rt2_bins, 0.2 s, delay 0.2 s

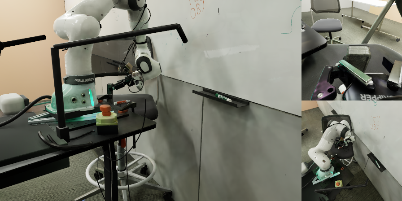R 346 337 14, -66 64 -39, 69 72 2, 89. Camera -445 -1053 385, 60 75 -28, 78 -63 0

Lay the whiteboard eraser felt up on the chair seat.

0 127 128 129 100 99 130 1
